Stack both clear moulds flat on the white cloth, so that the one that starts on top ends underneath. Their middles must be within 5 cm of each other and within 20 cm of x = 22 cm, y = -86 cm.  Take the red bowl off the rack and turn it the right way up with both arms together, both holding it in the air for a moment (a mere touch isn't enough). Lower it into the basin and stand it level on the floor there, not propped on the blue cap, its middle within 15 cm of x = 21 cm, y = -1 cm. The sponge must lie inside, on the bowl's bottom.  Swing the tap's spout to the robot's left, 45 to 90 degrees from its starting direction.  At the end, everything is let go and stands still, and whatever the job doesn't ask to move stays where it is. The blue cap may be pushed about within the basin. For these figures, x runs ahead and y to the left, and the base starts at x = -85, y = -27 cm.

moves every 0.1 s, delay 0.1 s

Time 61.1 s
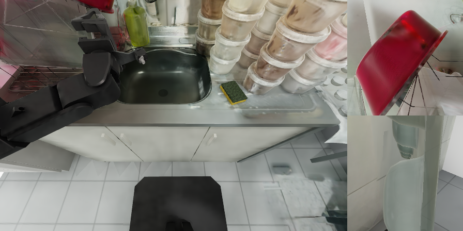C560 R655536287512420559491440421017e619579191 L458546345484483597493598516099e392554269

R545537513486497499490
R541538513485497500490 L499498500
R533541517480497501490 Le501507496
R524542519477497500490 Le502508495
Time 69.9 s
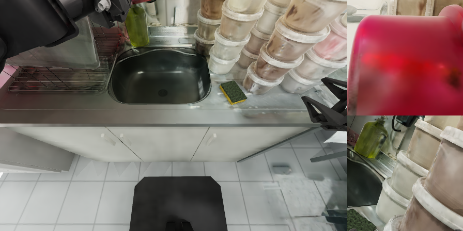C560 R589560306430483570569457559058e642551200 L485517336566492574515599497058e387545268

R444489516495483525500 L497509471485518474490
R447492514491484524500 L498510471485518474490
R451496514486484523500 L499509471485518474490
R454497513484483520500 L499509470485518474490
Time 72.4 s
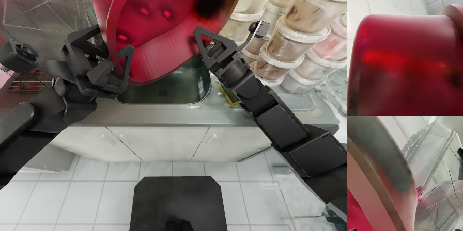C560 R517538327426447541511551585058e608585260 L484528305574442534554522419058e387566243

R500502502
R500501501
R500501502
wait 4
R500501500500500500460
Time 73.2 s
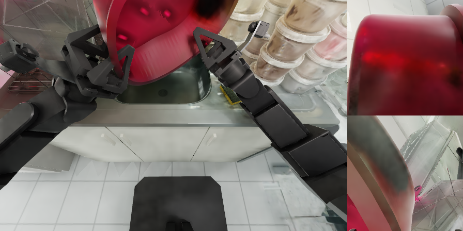C560 R516538327426447541511551585058e608585260 L484528305574442534554522418058e387566243

R500500499500500500460
R500500499500500500460
R500500499500500500475
R500500498500500500493
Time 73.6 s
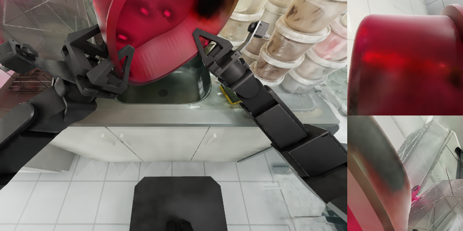C560 R516538327426448542512552585008e608585260 L484528305574442534554522418058e387566242

R500500498500500500493
R497508500494499497493 L496508502494499496490
R493516501488498493493 L491516505488498493490
R488526500480496488493 L486528507480498487490
R486530498475496484493 L482534508474497483490
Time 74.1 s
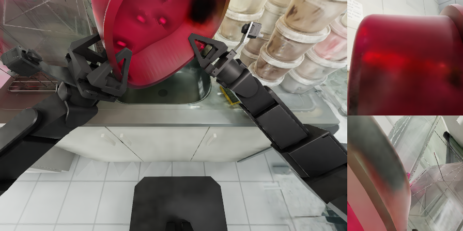C560 R514544329421460547515561577007e609585260 L481532307569442543557507418058e387567239

R487531496474495483493 L482538507472496482490
R487526495475495483493 L482535505474496483490
R487522496475495483493 L483533505474496483490
R487519496475495484493 L483531505474496483490
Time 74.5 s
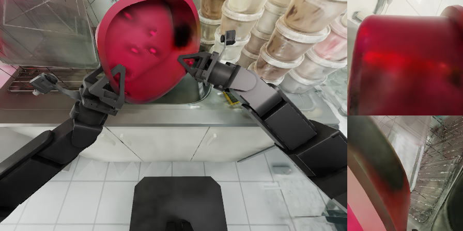C560 R508560330414503551531582547007e609582265 L473548311551450569556459428058e388571229

R486517497475495484493 L482529504474496483490
R485515497475494484493 L481528504474496484490e505507476
R485513499475494484493 L482525504475495484490e506507477
R485514502474495484493 L482525504474495483490
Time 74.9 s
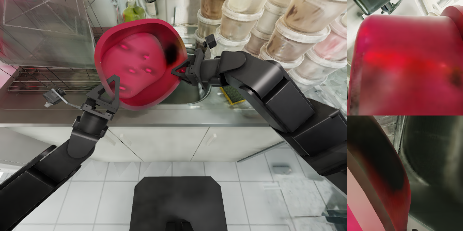C560 R503571329418544536551585515007e604575278 L467561313537471588543421456058e389573221

R485512503477496486493 L484522504477496486490
R485508504480496488493 L486518503481496488490
R490505503486497492493 L490513502487497492490
R492502502491498495493 L493508501492498496490
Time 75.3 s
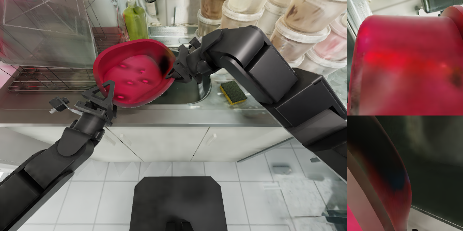C560 R499577330428568514567573492007e595566292 L461570315529494596525404486058e390574216

R496501499495499498493 L498504500495499499490
R497497500
R499497499
R499497499
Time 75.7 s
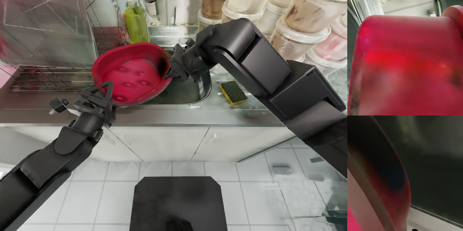C560 R498578330430571509570570488007e592563295 L460571315527499596523403492058e391574215

R498497499
R498497499
R499498499
R499498499
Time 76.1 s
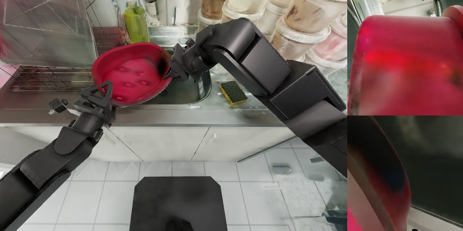C560 R498578330430571509570570488007e592563295 L460571315527499596523403492058e391574215

R499498499
R499498499
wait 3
L499502500500500500540
L499502500500500500540
L499501501500500500538
R502503502 L501499500501500499517
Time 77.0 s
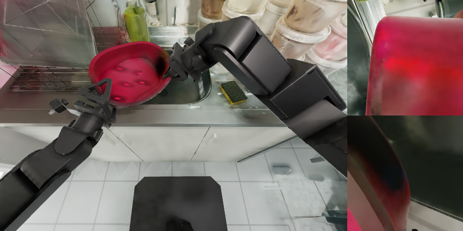C560 R497576329429570508569571490007e592563296 L460572315526499596523403493090e391574215

R503504503 L502497499
R503504502 L501498499
R502503502
R502503502
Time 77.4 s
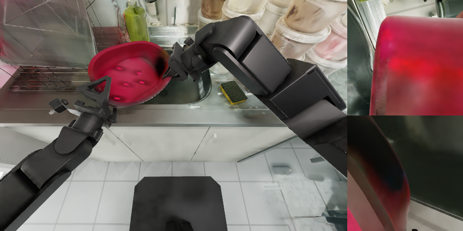C560 R497576329429570508569571490007e592563296 L460572315527499596523403493099e390573215

R502503502 L497496491
R502503502 L493494482
R501503508499502498493 L489490473501500503500
R501504515499503496493 L486483469503501505500
R499509527497504492493 L491481476508500511500
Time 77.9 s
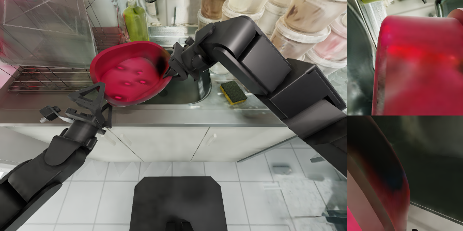C560 R497577331430571509570570488007e591562297 L456571308526499597524403492099e387569210

R496509535496504490493 L494483485511499517500
R497516543496505490493 L500483499514499520500
R500524547496506490493 L503485505516498525500
R505536544495505491493 L506486510517498525500e501508516
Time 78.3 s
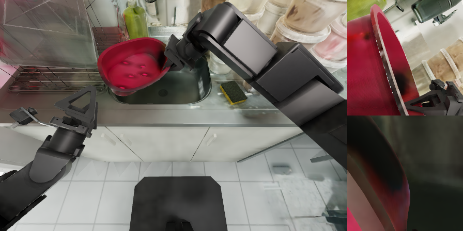C560 R497582347441580511577560481007e585555303 L454563304525486596555420474099e383562208

R505541540496504492493 L506487512517498525500e502508517
R507550530496504494493 L505489513516497525500
R505554522497503496493 L504490514516497525500
R503558512497502497493 L507482517513497521500
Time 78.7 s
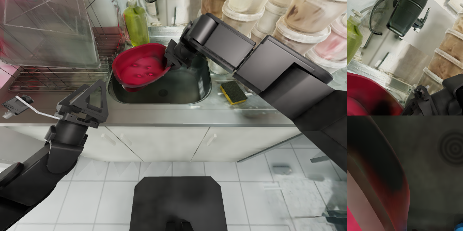C560 R497594360445583512580556478007e579553305 L456557308529473592578451461099e383564215

R503565503496502497493 L510477520511496519500
R502559499496501498493 L516459523509497513500
R502548499497501499493 L521451526505497508500
R502533499 L528434524507498504500e529529560
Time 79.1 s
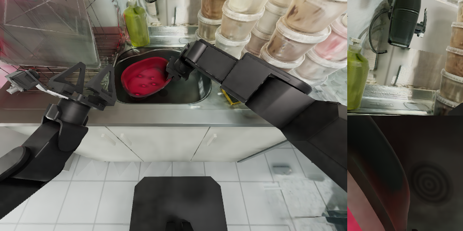C560 R498614363446584511581555477007e573559303 L459549318530473591591479464099e386567228

R501524498 L530433525505498502500e535524571
R499516497 L528433525505497501500
R499512497 L529434526505498503500
R498508497 L529435527505498504500
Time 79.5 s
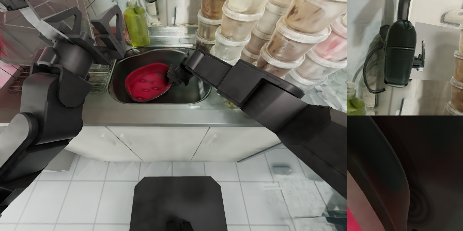C560 R499622363447584511581554476007e571562302 L469525329526471592594487470099e398573255

R499506497 L528439530503498504500e537474575
R498505497 L526442533502496504500e538468567
R498504496 L524442533503495504500
R498504496 L523448531502496505500
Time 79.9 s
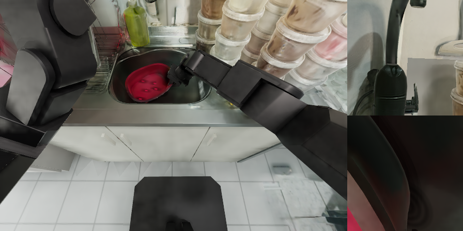C560 R499622363447584511581554476007e571562302 L480498341523469592596495474099e413561286

R498504497 L519454528501496504500
R498503497 L513469520501497503500
R498502498 L509480514501498502500
L504494508
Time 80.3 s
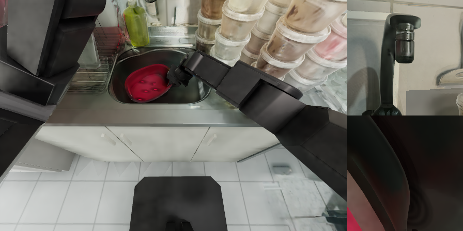C560 R498623363447584510581554476007e571562302 L485484349521468592597499478099e420549298

L503499504
L502498500
L502498500
L502498500
L502498500
L501498500
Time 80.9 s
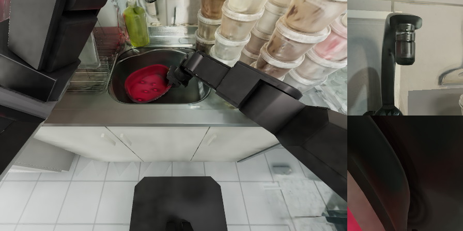C560 R498623362447584510581554476007e571562302 L486484350520469593598499479099e420548299

hold
hold
hold
R500500500500500500540 L504498512498499500471
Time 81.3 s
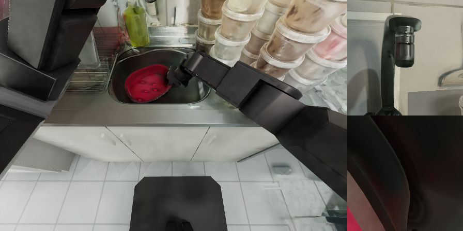C560 R498623362447584510581554476007e571562302 L486483350520469593598500479099e421547300

R500500500500500500540 L507495524496497501471
R502493500500500500540 L511491541494496501483
R504486499500500500525 L512490551493495501500
R507471495504498502511 L509493553493496501500
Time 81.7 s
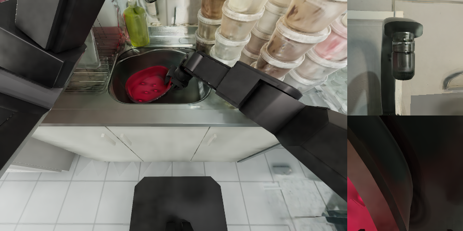C560 R498623362448585509581553475052e572562301 L489480360517473595598500482068e426542303

R511462493507497504500 L507494549494497501500
R515455487515493509500 L501497540496497500500e516493507
R512456477520489512500 L501497532498498499500e515497506
R511457466524486515500 L498499521498499498500
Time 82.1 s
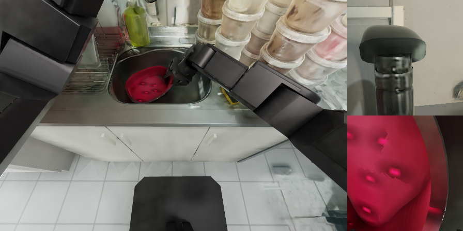C560 R501609358441579517578561488058e583564298 L494477377515478596599502485069e433536308

R510455465527485517500 L496499514
R511454464528485517500 L496497506
R512456464528485517500 L497498502
R519464467527488510500
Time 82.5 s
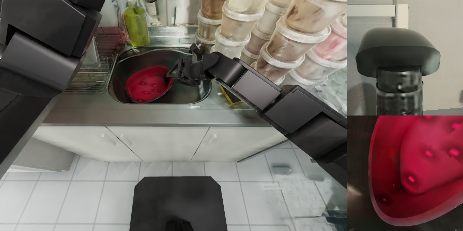C560 R503589344417548527555575536058e603571283 L493477381514479597599502486069e435535309

R527473472526492503500 L498500501
R537481477525497493500 L498500501
R545488482525502485500 L498500501
R548492482524504480500
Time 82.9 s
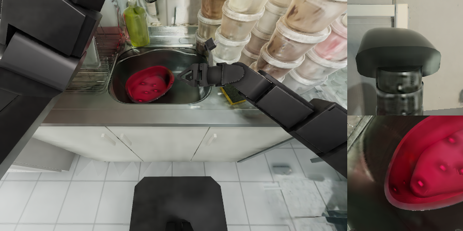C560 R515583337418542538556556560058e616570273 L493477381514480597599501486069e435535309

R549496481524506477500
R547499479521508478500
R547501478517509480500
R547501479510515485500
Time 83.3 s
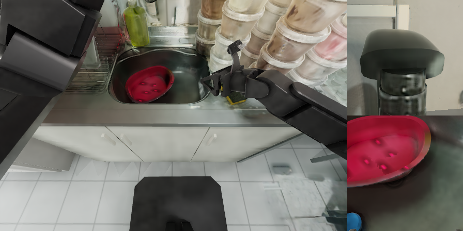C560 R536581334440548564577512563058e629562263 L493477381514480597599501486069e435535309

R548501481504521490500
R539500481499521496500
R535499484496522500500
R525496490498516501500
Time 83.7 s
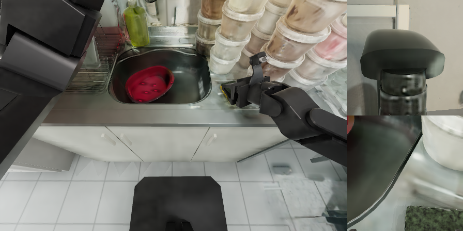C560 R556584329470552580594499535058e635561254 L493477382514480597599501486069e435535309

R512496492499509502500
R506497496499504501500
R499498497
R498498498
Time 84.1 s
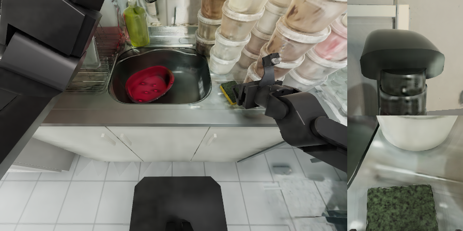C560 R562583327481553583597500523058e635562252 L493477382514480597599500486069e435535309

R498498498
R498498498
R498498498
R499498499
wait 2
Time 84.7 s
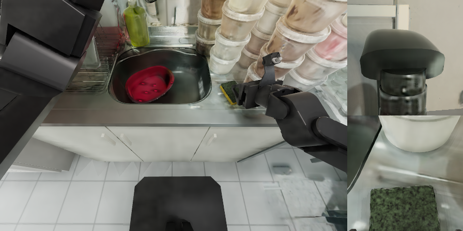C560 R561582327480553583597500523058e635562252 L493477382514480597599500486069e435535309

hold
hold
R500500500500500500531 L498500500500500499465
R500500500500500500531 L495500500500500499465
R500507501499500499519 L488500500500500500479
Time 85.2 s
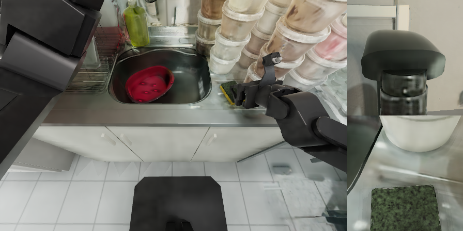C560 R561582327480553583597500523078e635562251 L493476382514479597599500485045e435535309

R500514503 L482500501
R501524504497500499500 L471501504
R503532505495501499500 L463501506
R504531506496502498500 L458502510
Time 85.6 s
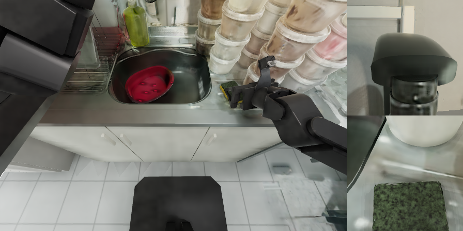C560 R560588328479555581597501525089e634564251 L486476383516480597599500483034e430535307

R503528506497502498500 L457502513
R502520504 L458502518
R503516502 L457504523499497500500
R502510501 L459505527499497500500
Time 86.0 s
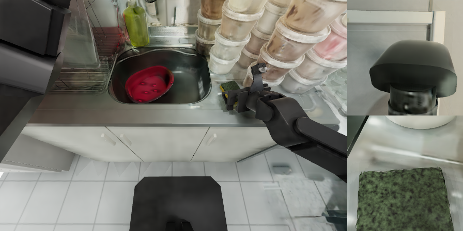C560 R561593329480556581597501523089e632566251 L475475387518478596598500482034e423536304

R502508500 L459503529499497500500e491497496
R501506500 L462503532498496500500e495494499
R501506500 L464500534499496498500
R501506500 L473500531
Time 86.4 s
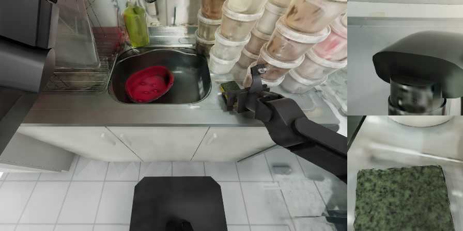C560 R561594330480556581597500523089e632567251 L464477398517478596599501483034e420535303

R501506500 L476502527498497500500
R501505500 L483502519
R501503500 L487501514
L492501507
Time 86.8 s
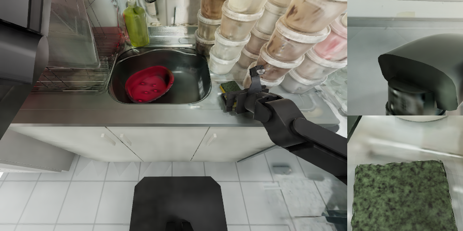C560 R561595329481557580597500523089e632567251 L457477407516479597599501484034e420531304

L494501503
L496501501
L496501501
L496501501
L496501501
L497501501
L498500501
hold
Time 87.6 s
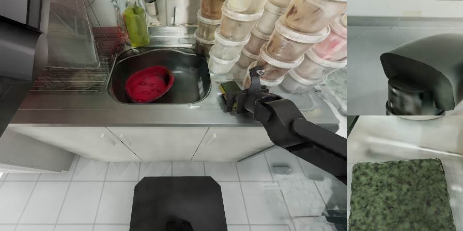C560 R561595329481557580597500523089e632567251 L456477408515479597599500485034e421530304

hold
hold
hold
R500500500500500500460 L500500500501500500536
R500500500499500500460 L500500500501500500536
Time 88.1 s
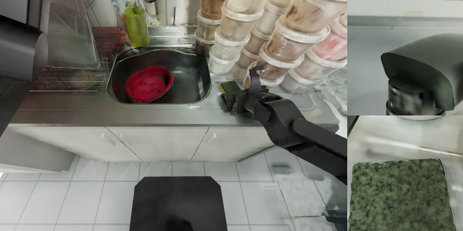C560 R561595329481557580597500523075e632567251 L456477408514479597599500486047e421530304

R500500500500500500464 L501500499500501500522
R500499501500500500485
R500500501500500500488 L502500499
R500499501500500500488 L502500499
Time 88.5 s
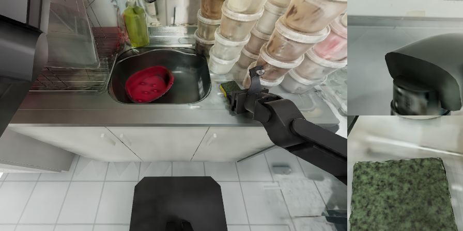C560 R561596329481557580597500523052e632567251 L456477408514479597599500485069e420530304

R501500501500500500488 L502500499
L500502491
L498504484
R500498500 L497505471
R500496500 L495507464
R496487498501498501490 L500508454
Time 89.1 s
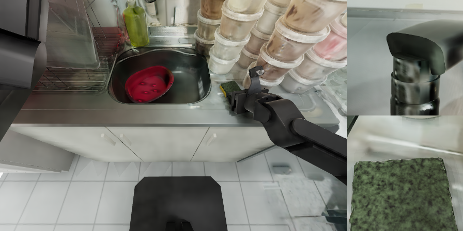C560 R561596329481557580597500523052e632567251 L455479402514481597599499486069e417534301

R493478496503497501490 L504508448
R481468498503493501490 L511510443503501501500
R470462502504490501490 L513511440503501501500
R455465512503487500490 L516511444503502501500e495530484
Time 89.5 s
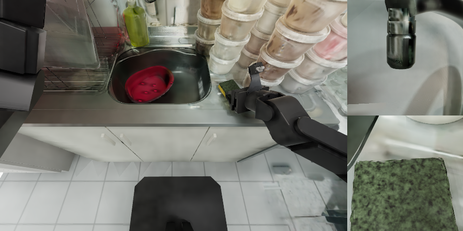C560 R557590328478558578596500528052e631566254 L456485384513482597599498486069e411544295

R440477514499484500490 L513509448504501501500e497527485
R432483522497483500490 L509505464503501500500
R436491526495484498490 L508502475
R437499529494485496490 L501500488
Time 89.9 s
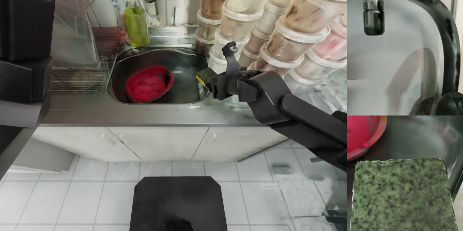C560 R531582335459562567586500552052e617568272 L461489367515480597599499484069e410553290

R438506530493486494490 L500501494
R441515533490487492490 L498502498
R443519535490488490490 L498501498
R446522537490489489490 L498501498
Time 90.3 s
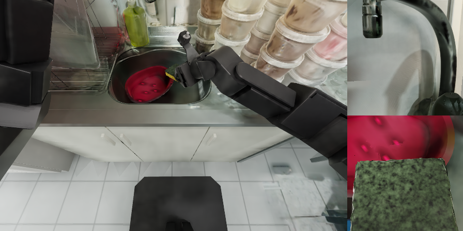C560 R505586345453573550572499569051e597565291 L461489366515479597599500484069e410553289

R445525536489489489490 L499501499
R451531536490492490490
R457537535491494491490
R469550529493497493490
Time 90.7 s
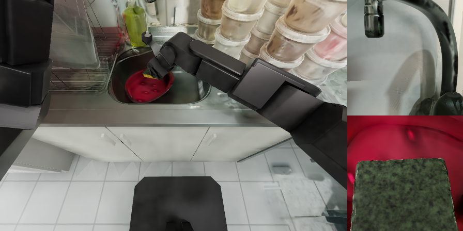C560 R482596356456584532558500581051e573559303 L461489366515479597599500485069e409553289

R477557527496500495490
R489558519497502496490
R496554515498503496490
R501542509498502498490
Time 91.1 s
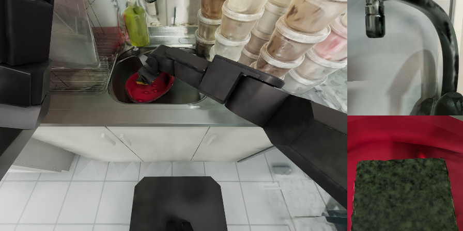C560 R473612364457586529557500582051e557557305 L461489366515479597599500485069e409553289

R504534504498502498490
R505523501
R504516499
R501508498
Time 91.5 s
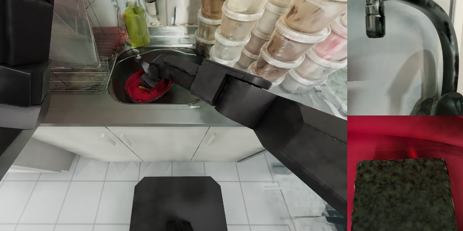C560 R474622366459587529558500581051e551557304 L461489366515479597599500485069e409553289

R499504498
R498503497
R499503497
R499502497
R499502497
R499502498
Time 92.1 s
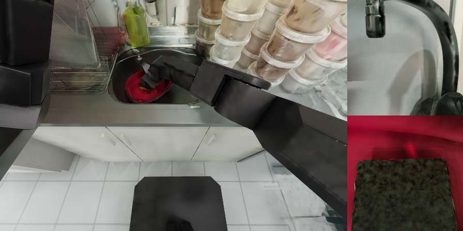C560 R474624366460587529558500581051e550558304 L461489366515479597599500485069e409553289

hold
hold
hold
R499500500500500500530
R499500500500500500530
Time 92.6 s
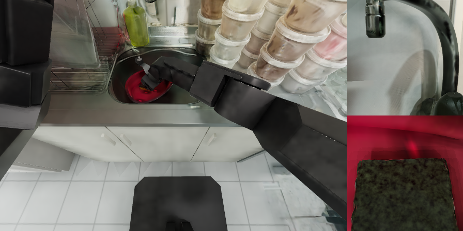C560 R474624366460587529558500581058e550558304 L461489366515479597599500485069e409553289

R499500500500500500521
hold
hold
hold
